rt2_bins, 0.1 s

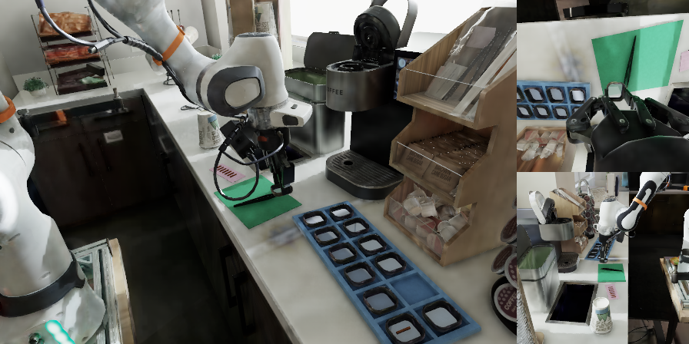R 503 40 54, 11 0 -99, 11 99 1, 41. Camera 193 -551 468, 34 80 -49, 89 -44 -9

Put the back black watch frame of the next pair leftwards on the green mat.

0 126 138 128 127 128 128 251
